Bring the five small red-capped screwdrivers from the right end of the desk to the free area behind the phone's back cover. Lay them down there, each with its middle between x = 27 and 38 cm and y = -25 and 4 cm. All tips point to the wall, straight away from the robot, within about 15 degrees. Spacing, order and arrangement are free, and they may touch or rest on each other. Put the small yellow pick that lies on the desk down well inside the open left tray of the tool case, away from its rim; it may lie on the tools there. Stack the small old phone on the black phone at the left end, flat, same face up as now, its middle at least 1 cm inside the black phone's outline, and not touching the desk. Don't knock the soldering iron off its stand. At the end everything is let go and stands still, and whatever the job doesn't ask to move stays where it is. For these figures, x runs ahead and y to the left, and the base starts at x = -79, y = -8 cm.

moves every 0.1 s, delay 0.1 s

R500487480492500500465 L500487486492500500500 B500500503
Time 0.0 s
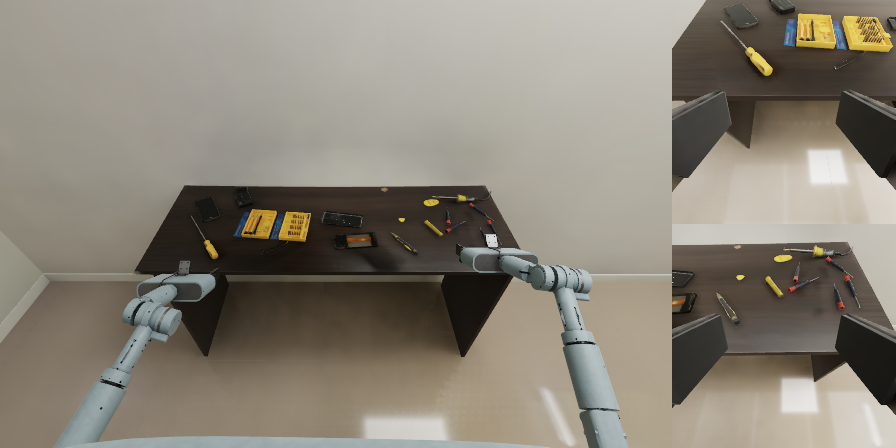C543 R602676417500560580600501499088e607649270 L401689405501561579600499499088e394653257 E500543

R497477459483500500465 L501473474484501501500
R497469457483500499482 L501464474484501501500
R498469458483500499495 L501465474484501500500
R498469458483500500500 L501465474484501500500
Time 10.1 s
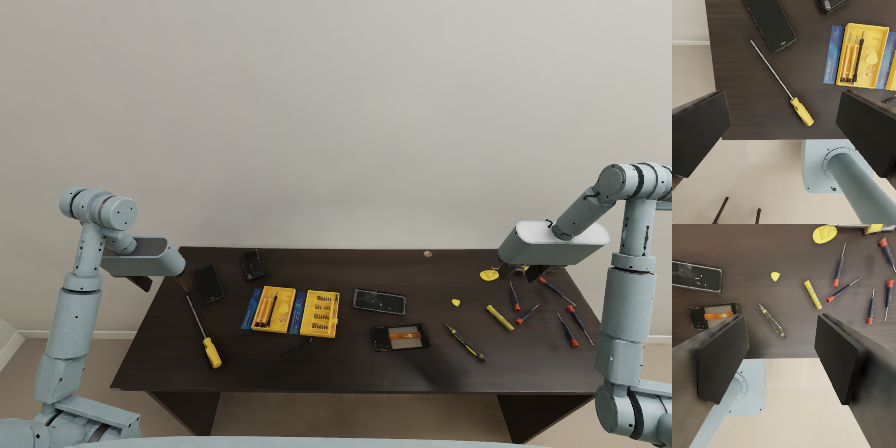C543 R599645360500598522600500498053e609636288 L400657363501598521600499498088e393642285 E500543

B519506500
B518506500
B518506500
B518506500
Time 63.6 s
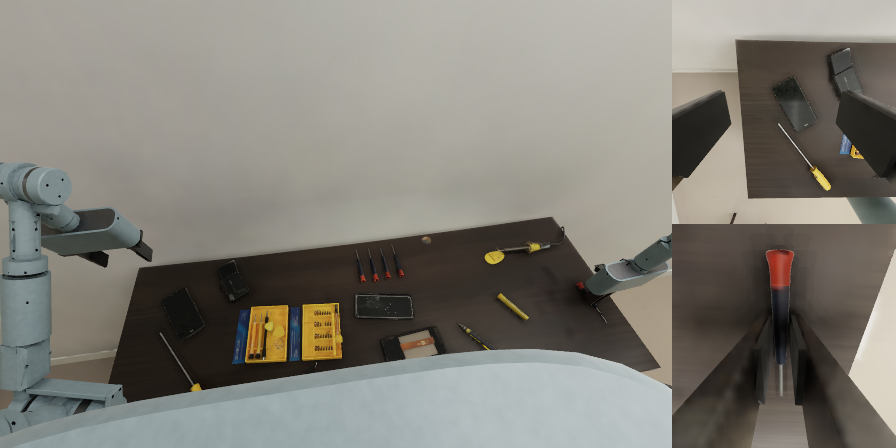C553 R675715346500600501598500522009e651627262 L376655342498598521599499515088e382639264 E491552

R500500500500500500492
R500500500500500500492
R500500501500500500492
R497484501
R493468501
R481462506500492500492
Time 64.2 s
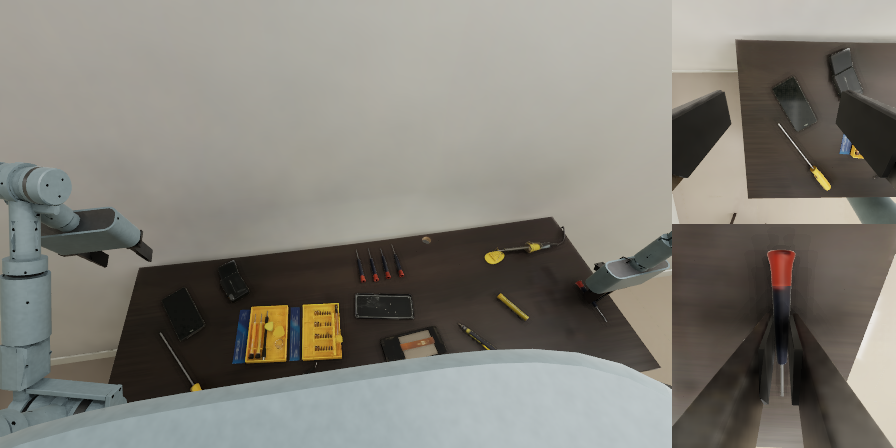C553 R673711346499600501597500522009e652627261 L376655342498598521599499515088e382639264 E491552

R468460509500484500492
R461463512501481499492
R459466512501481499492
R457468512500482500492
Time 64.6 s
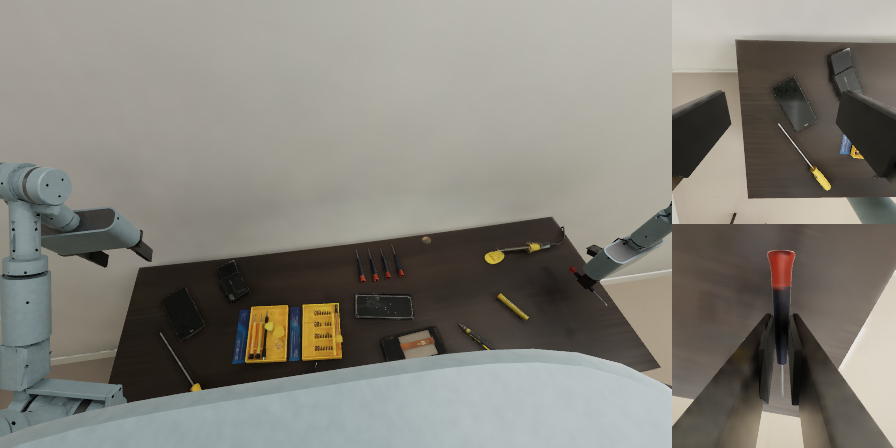C553 R659694349500600500590500544009e653625263 L376655342498598521599499515088e382639264 E491552

R456469513501482500492
R456468513501482500492
R456469512500482500492
R475482509501490500492
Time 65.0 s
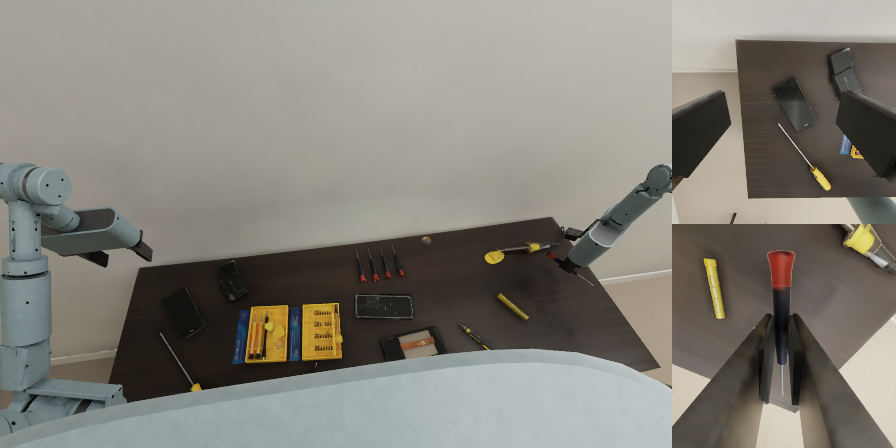C553 R640680354500600500574500567010e651625270 L376655342498598521599499515088e382639264 E491552

R494495504
hold
hold
hold
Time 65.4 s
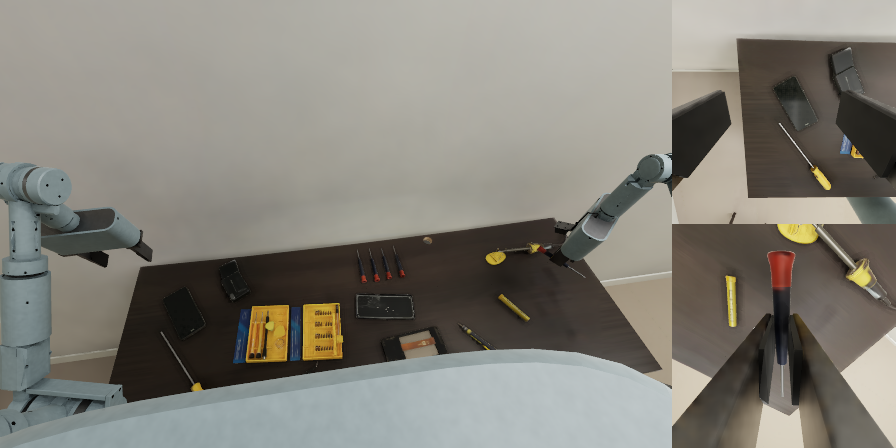C553 R635678355499600501570500571010e650626273 L376655342498598521599499515088e382639264 E491552

R499501501500499500492e500500501
R495503502500496501492e498501502
R490506503499492501492e496502504
R485509504499489501492e494503506
R479511506500486502492e492505506
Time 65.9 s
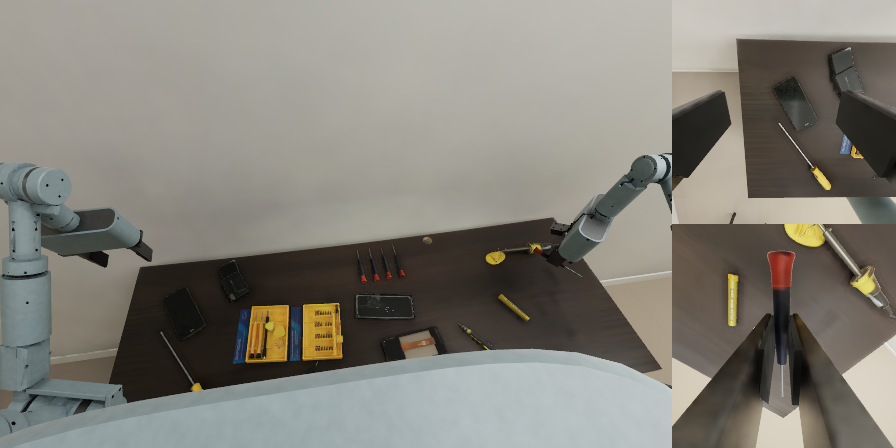C553 R633680356499600500564501577010e649626274 L376655342498598521599499515088e382639264 E491552

R475514507500484502492e490505508
R471516507499481502492e488505511
R467516508499478503492e486505513
R464516509500476503492e485505513
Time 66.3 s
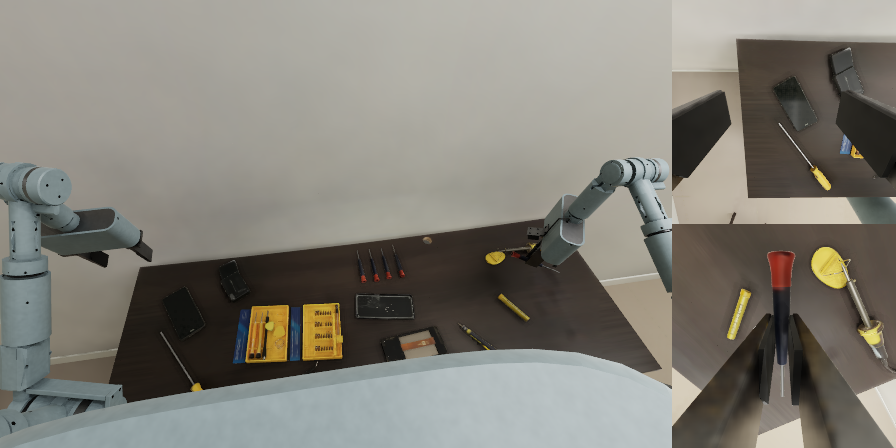C553 R620687360495600498536503593010e643628279 L376655342498598521599499515088e382639264 E491552

R462517509500474503492e484505514
R459518509500473503492e483504516
R457517509501471502492e482504516
R457516508501470502492e481503517
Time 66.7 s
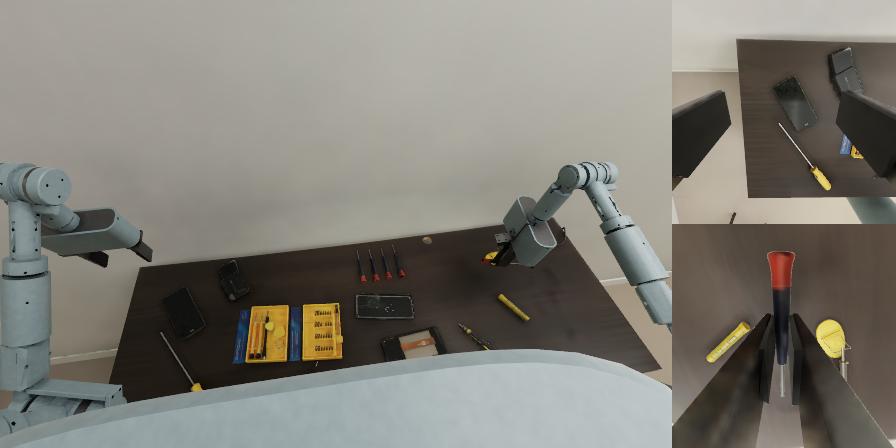C553 R603695364493600497493503600010e636630285 L376655342498598521599499515088e382639264 E491552

R457516508501470502492e481502518
R457515509502469502492e481501518
R458513508502468502492e480500518
R459512507502469501492e480499518
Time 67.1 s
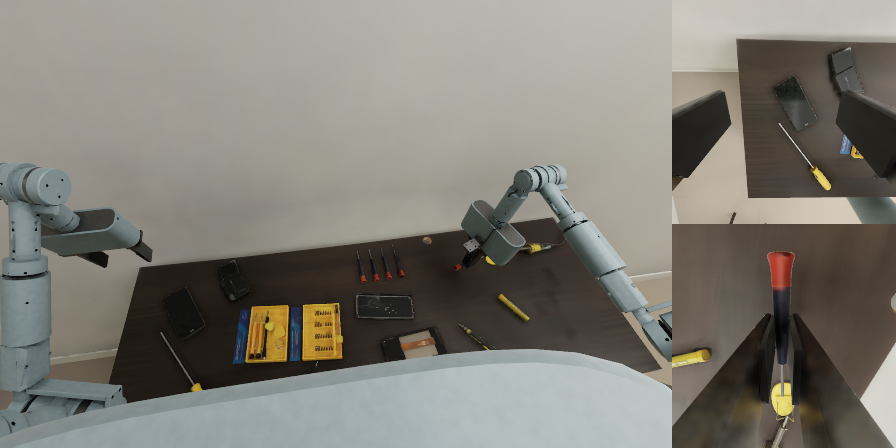C553 R586701367492600495452500588010e629631292 L376655342498598521599499515088e382640264 E491552

R461511507502469501492e480498518
R463510507502469500492e481497517
R465509508503471500492e481497517
R468508507503472500492e483496515
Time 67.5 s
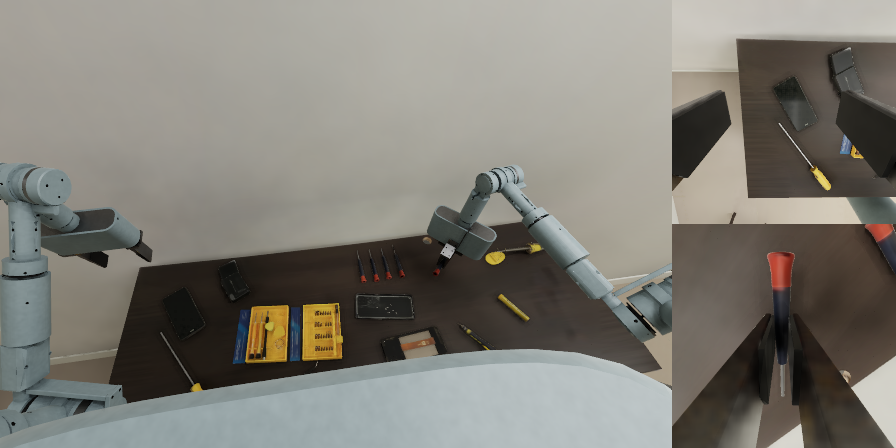C553 R568706371494600496413497550010e620630300 L376655342498598521599499515088e382640264 E491552

R472507506503474499492e484495515
R475506507502476499492e484495514
R478505507502477499492e485495513
R481504506502479498492e487495511
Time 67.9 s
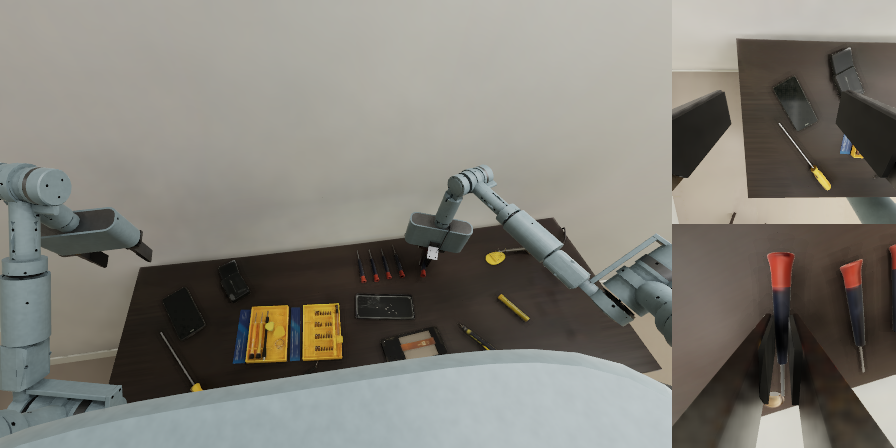C553 R558709373496600497402497518010e614628306 L376655342498598521599499515088e382640264 E491552

R484503505502482498492e489495510
R486502505502486499492e491496508
R490502504501489499492e493497506
R493501503501492499492e495498504
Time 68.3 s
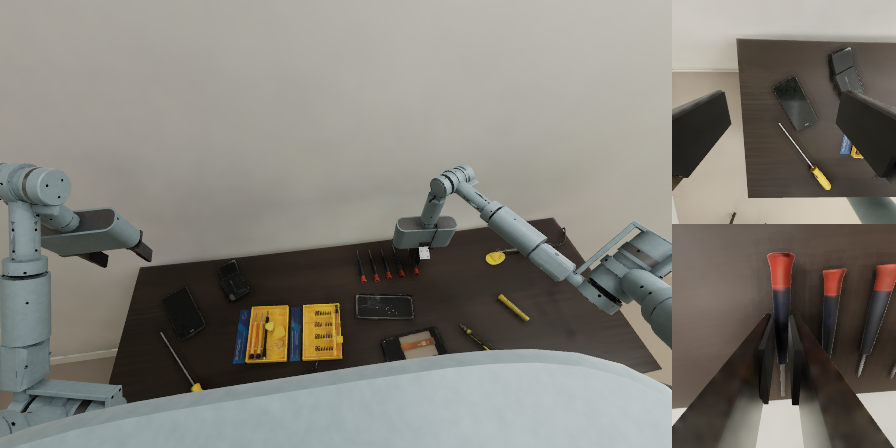C553 R551711376499600500401499490010e609627310 L376655342498598521599499515088e382640264 E491552

R496500502501495500492e498499502
Re499500501
hold
hold
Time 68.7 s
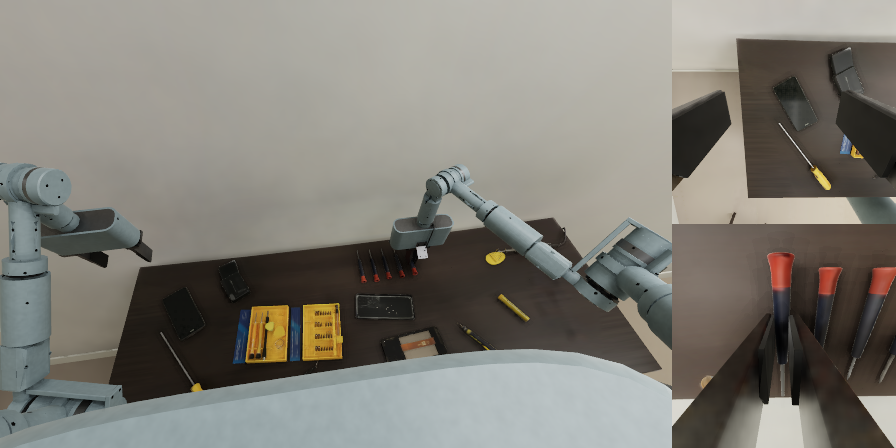C553 R550711376499600500401499486010e608626310 L376655342498598521599499515088e382640264 E491552

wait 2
R500504500
R500509500
R500511500
R500511500
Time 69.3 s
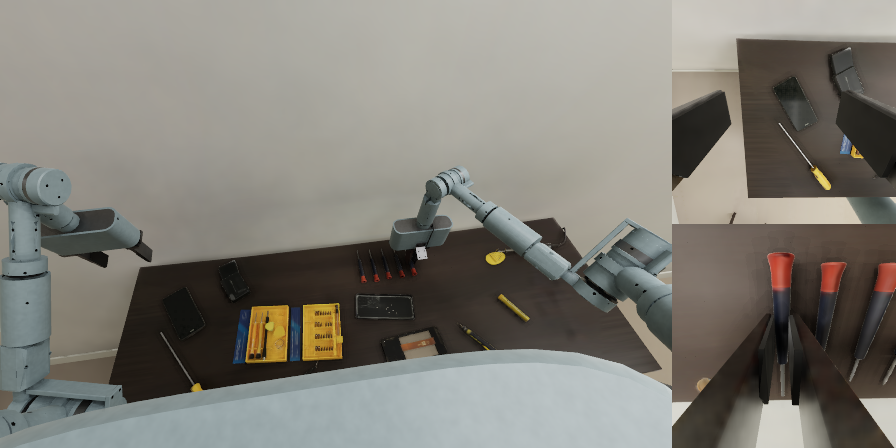C553 R550714377499600501401499486010e608627310 L376655342498598521599499515088e382640264 E491552

R500506500500500500522
R500501499500500500522
R500501499500500500510
hold
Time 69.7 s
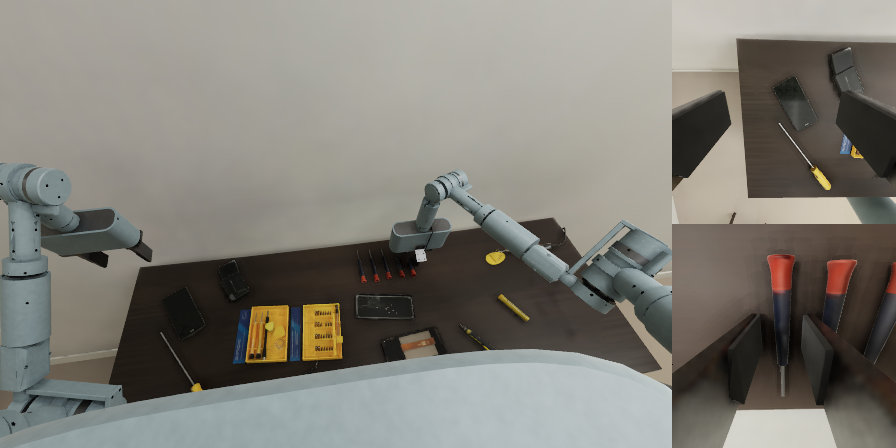C553 R550715376499600501401499485031e608627310 L376655342498598521599499515088e382640264 E491552

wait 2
R500482500
R500465500
R511458495
R524456488
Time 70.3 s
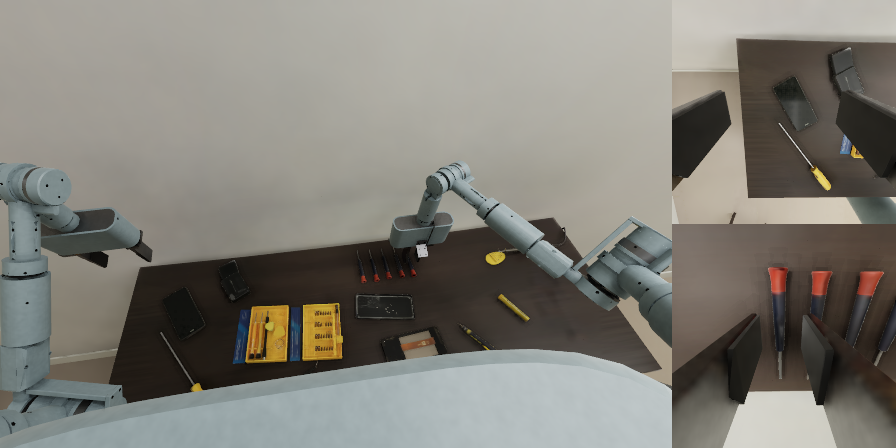C553 R551703374499600500401499485031e613625310 L376655342498598521599499515088e382640264 E491552

R533461483e542488494
R538467480e545487490
R541469478
R541469478
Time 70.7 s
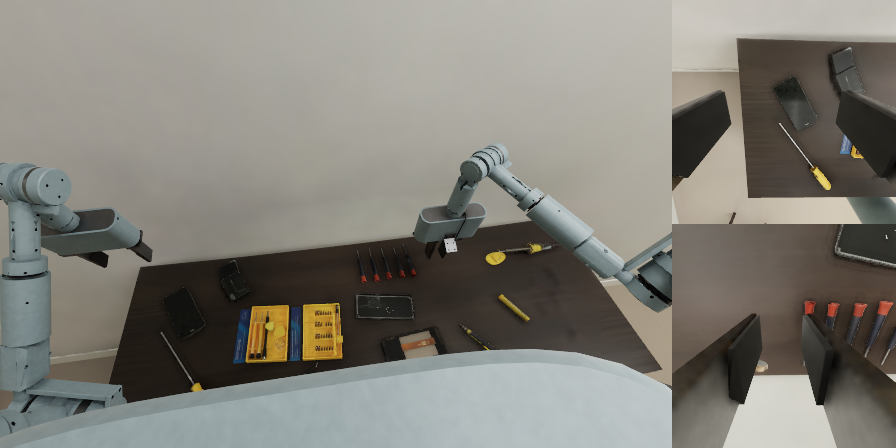C553 R566687366499600501401499485031e629621307 L376655342498598521599499515088e382640264 E491552

R524484488
R506497498
hold
hold
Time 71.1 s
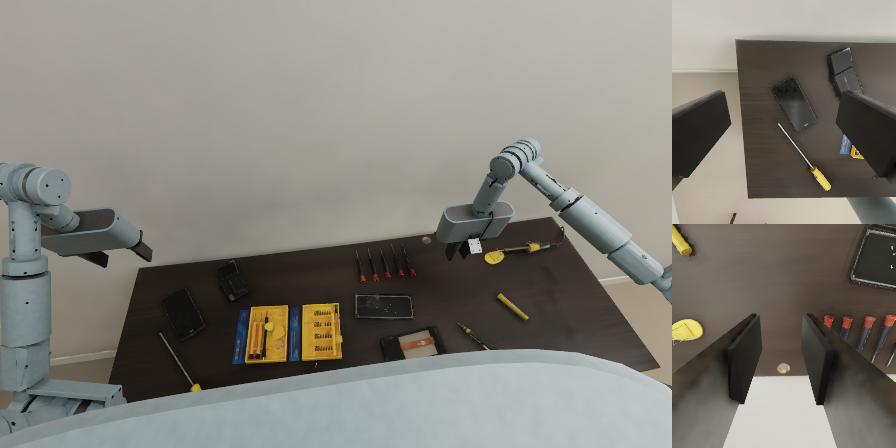C553 R573683362499600501401499485031e636619303 L376655342498598521599499515088e382640264 E491552

hold
L503503502499499499500e502500501
L509513508498496498500e506500503
L517526516497494497500e512500503
L526537521495492497500e517500505
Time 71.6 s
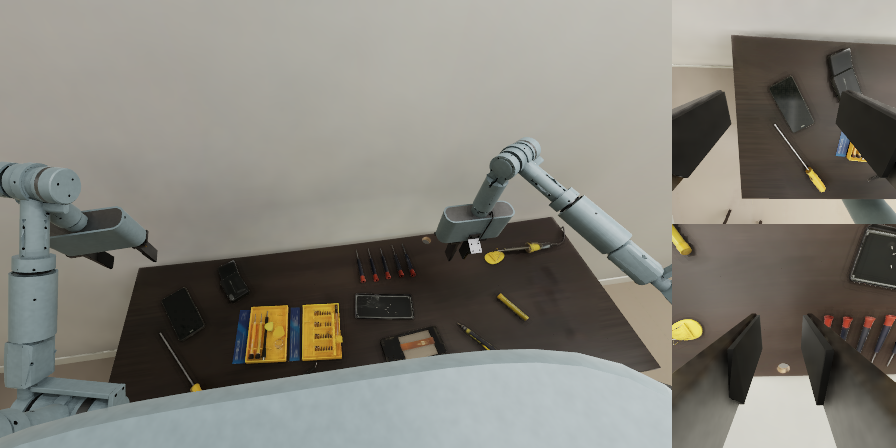C553 R573683362499600501401499485031e636619303 L379661345499598518598497520088e385639265 E491552

L534546523494490497500e520499507
L540553522494489497500e523499507
L543557518493489497500e524498507
L545557514493490498500e525497508
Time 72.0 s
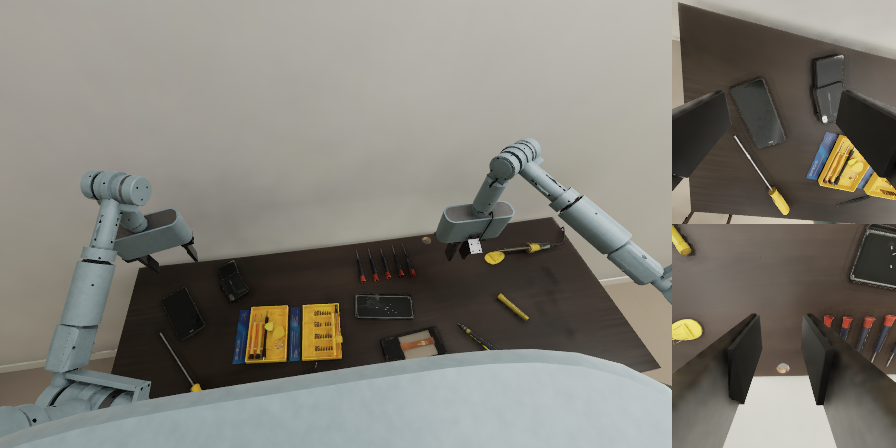C553 R573683362499600501401499485031e636619303 L396684355502600509593495538088e394639267 E491552

L545554509494491499500e524497507
L542549503495492500500e522497505
L535542499496494500500e518497504
L527531498497496500500e514497504
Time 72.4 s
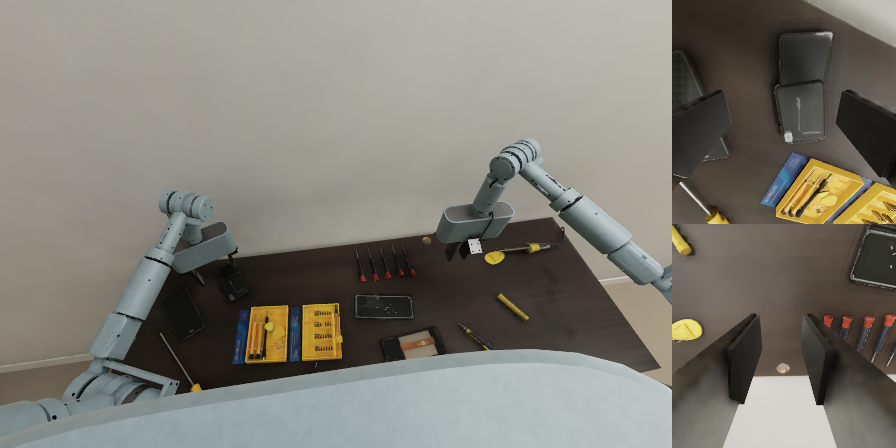C553 R573683362499600501401499485031e636619303 L414705357502600502587498549088e402638270 E491552

L516517498498497501500e508498503
L506506499e503499502
hold
hold
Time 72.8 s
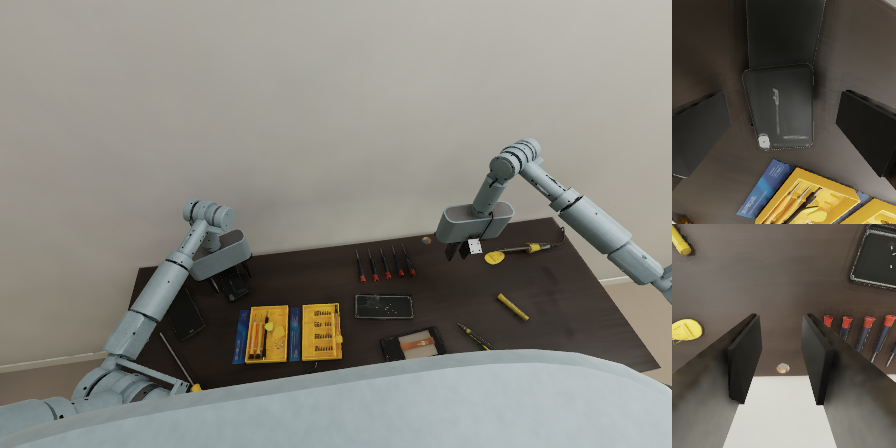C553 R573683362499600501401499485031e636619303 L418710356501600500586500552088e405638270 E491552

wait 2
L500504498500497500500
L500507496500494499500
L501508497499497499500e489501500
L500509499e485499502
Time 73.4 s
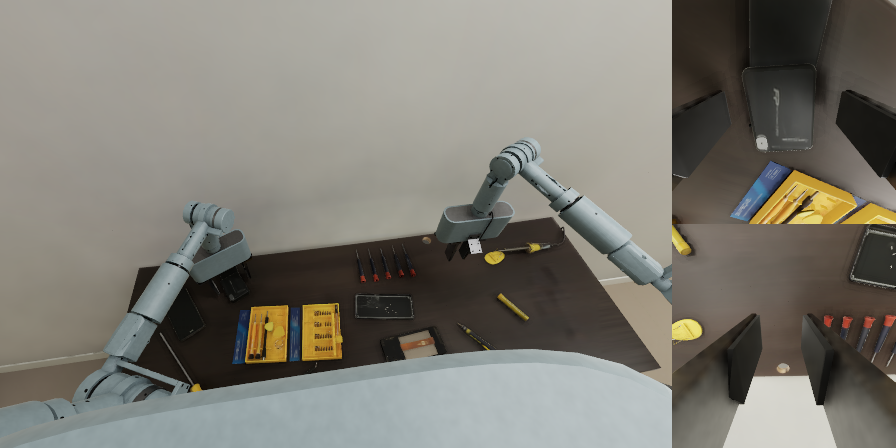C553 R573683362499600501401499485031e636619303 L418711356501600500583499556088e405638270 E491552

L497509500
L500509500
L500505500500500500460
L500501500500500500460e493500500
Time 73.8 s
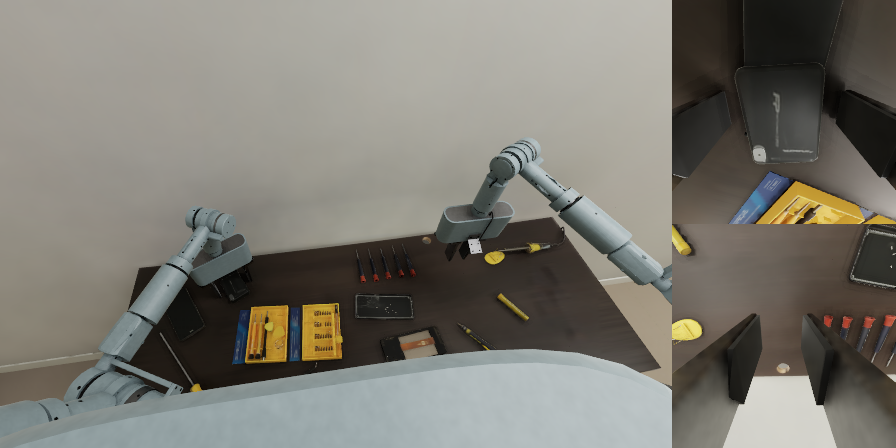C553 R573683362499600501401499485031e636619303 L418715356501600499583500556071e402638270 E491552

L500500500500500500460e493500500
L499500500500500501460
L500500500500500500460
L500500500500500500460
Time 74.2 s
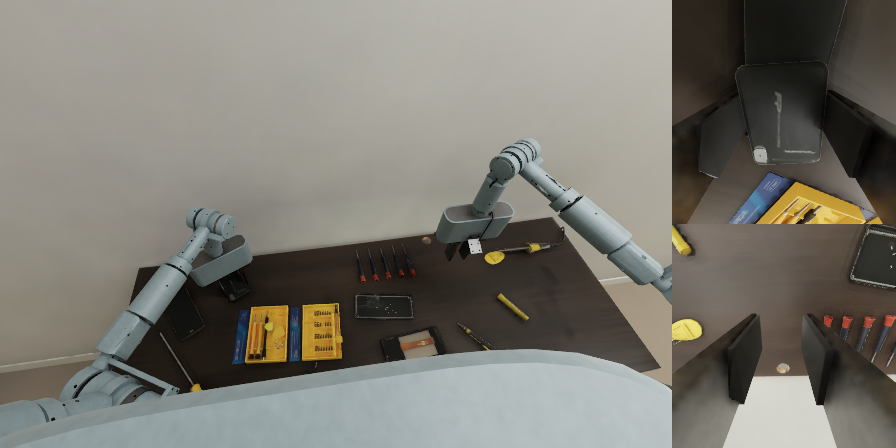C553 R573683362499600501401499485031e636619303 L418715356501600499583500556059e401638271 E491552

L500484500
L500468500
L488462491501495500490
L476460480501490500490e479509486
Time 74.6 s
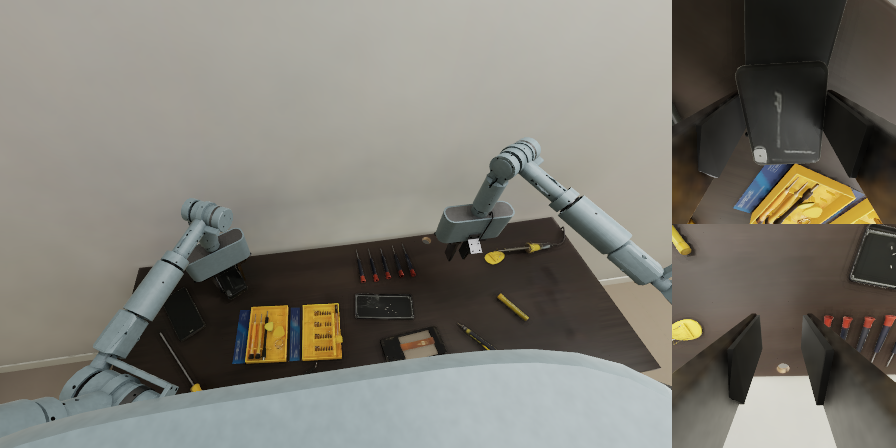C553 R573683362499600501401499486031e636619303 L417703355501600500582499558059e399638270 E491552

L484479487500494500490e482505492
L495496498
hold
hold
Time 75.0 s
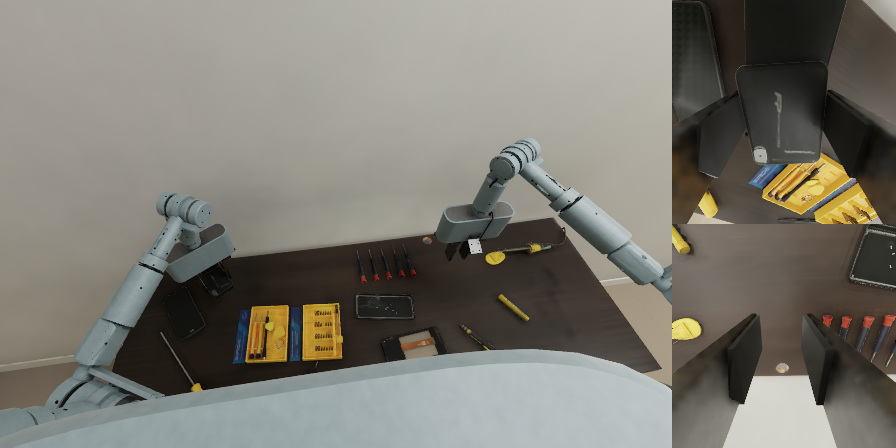C553 R573683362499600501401499485031e636619303 L411699350500600499578500563059e394640266 E491552

hold
L486509489e494507486
L454526462500500499490e481521457
L431535440e473526434
L441527447e478518445
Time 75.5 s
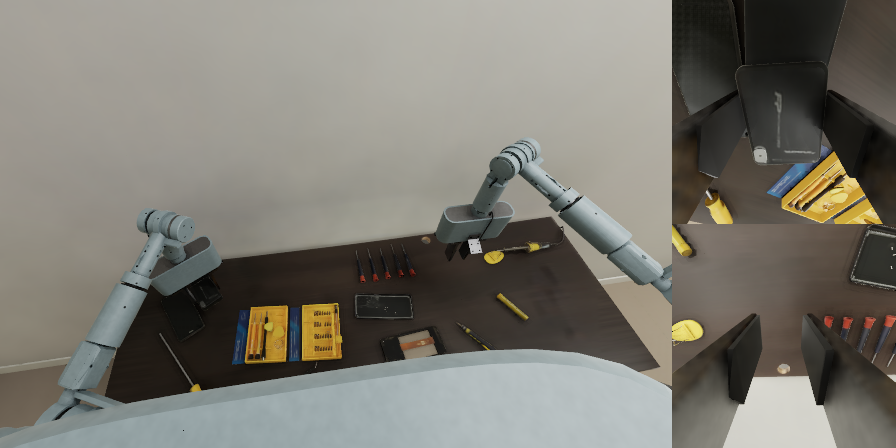C553 R573683362499600501401499485031e636619303 L395707337502600500579499562059e390644256 E491552

L474511475e490507475
L496502495
hold
hold
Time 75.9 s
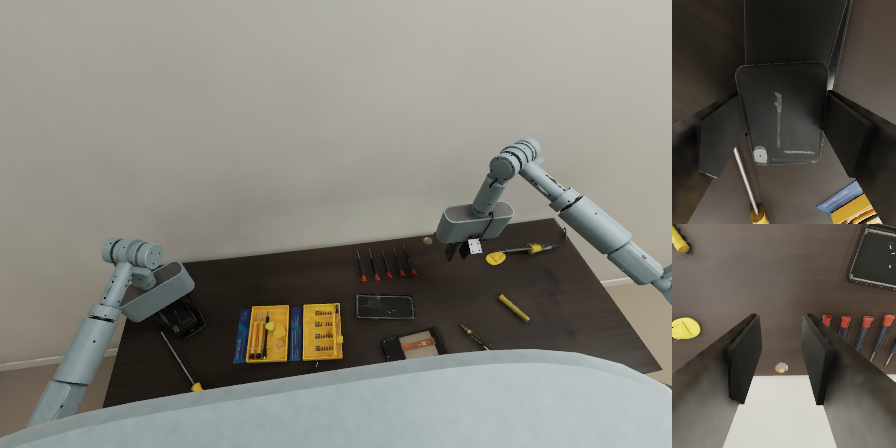C553 R573683362499600501401499485031e636619303 L387710331501600499578500563059e386648246 E491552

hold
L500502500
L500504500
L500508500
L500511500
L500506500500500501530
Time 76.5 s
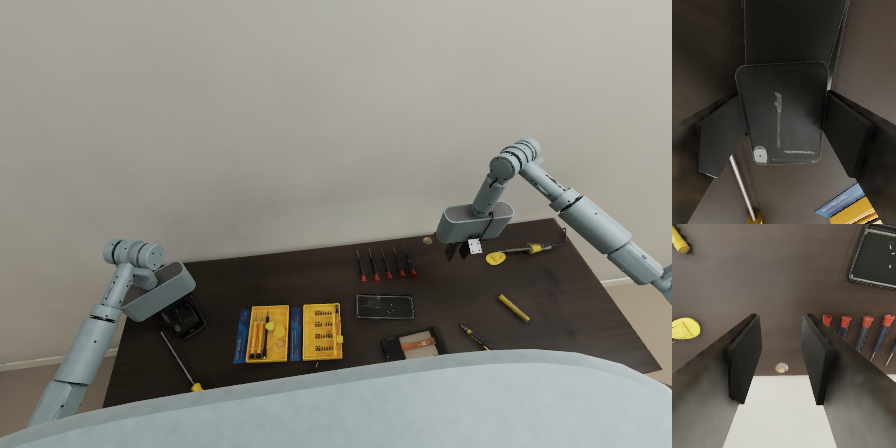C553 R573683362499600501401499485031e636619303 L387712331501600500578499563059e386648246 E491552

L500501500500500501530
L500500500500500500521
hold
hold
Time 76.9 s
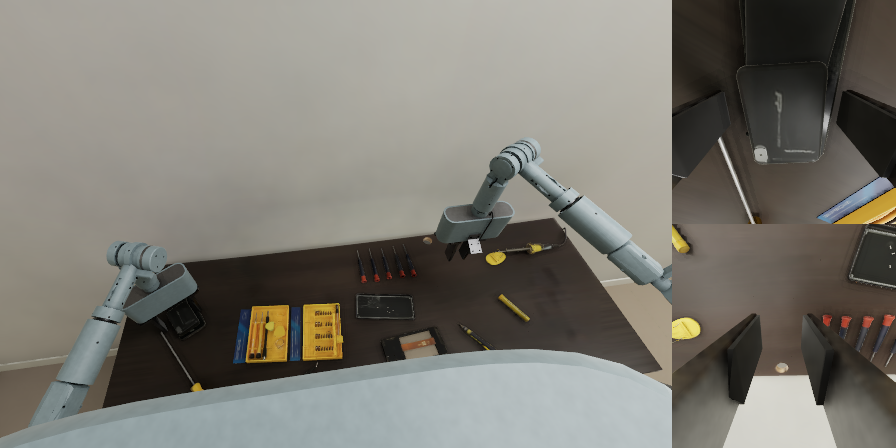C553 R573683362499600501401499485031e636619303 L387713331501600499578500563089e386648246 E491552

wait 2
L500483500
L500465500
L498458489
L495456475
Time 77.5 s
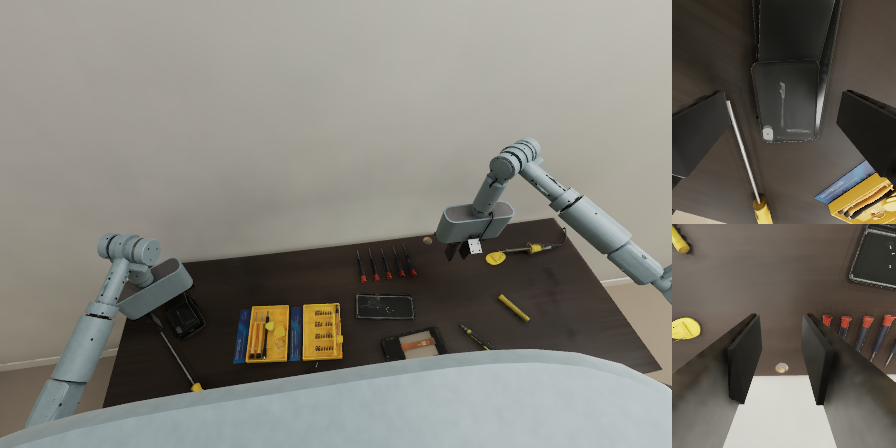C553 R573683362499600501401499485031e636619303 L387703330501600499578500562089e386648246 E491552

L493462465
L492467460
L492470457
L492471456
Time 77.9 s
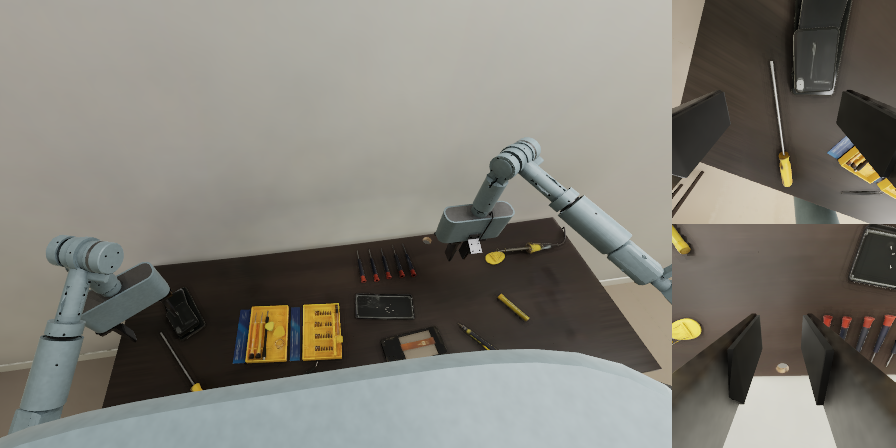C553 R573683362499600501401499485031e636619303 L384685312501600500578500563089e384650238 E491552

L495484475
L499497495
hold
hold
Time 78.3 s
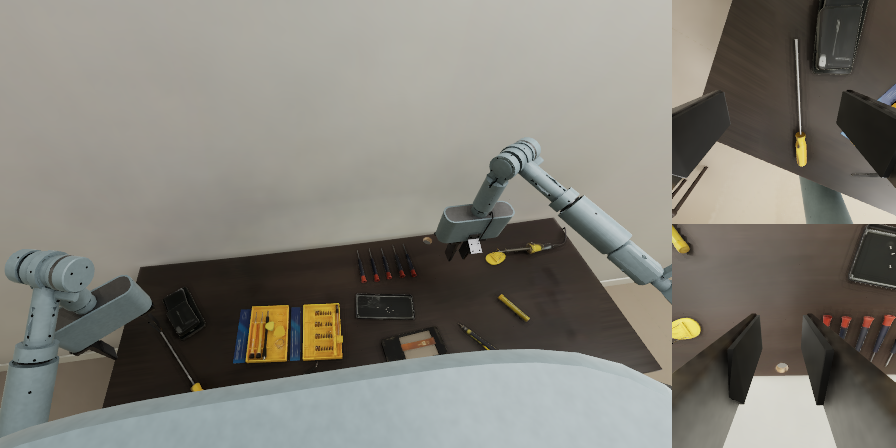C553 R573683362499600501401499485031e636619303 L382681305501600499578500563089e384650233 E491552

hold
hold
hold
hold
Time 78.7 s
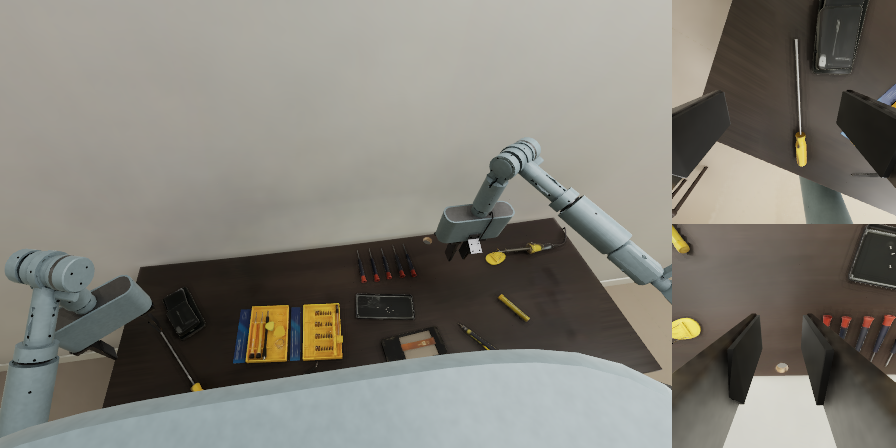C553 R573683362499600501401499485031e636619303 L382681305501600499578500563089e384650233 E491552

hold
hold
hold
hold
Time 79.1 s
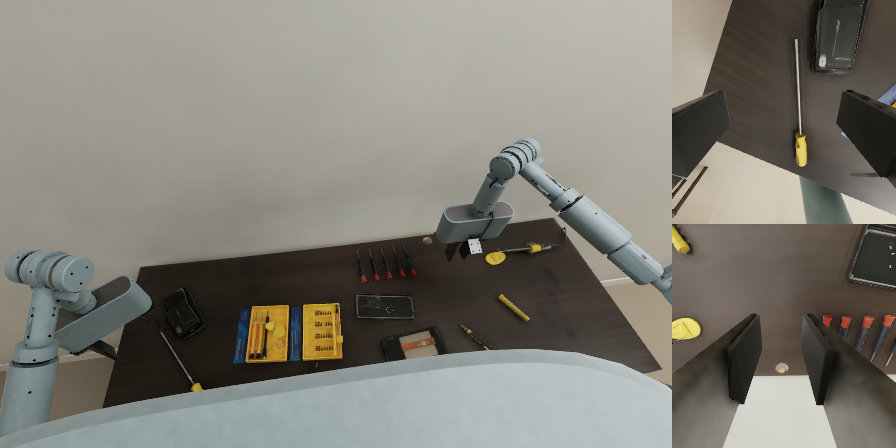C553 R573683362499600501401499485031e636619303 L382681305501600499578500563089e384650233 E491552

hold
hold
hold
hold
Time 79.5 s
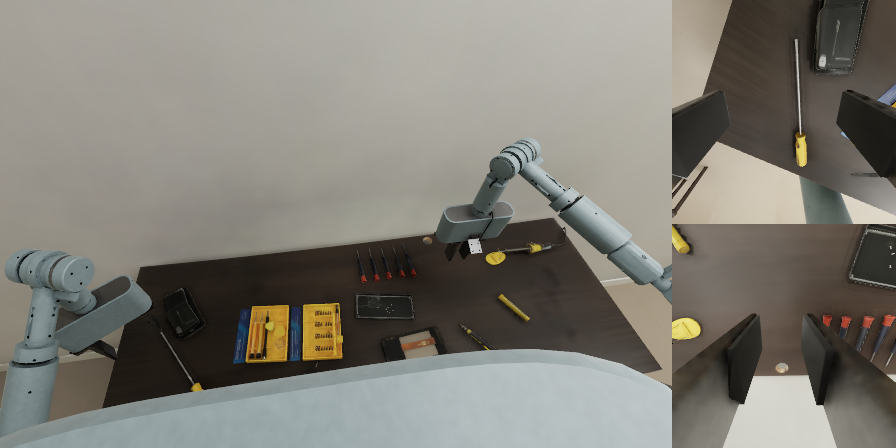C553 R573683362499600501401499485031e636619303 L382681305501600499578500563089e384650233 E491552

done
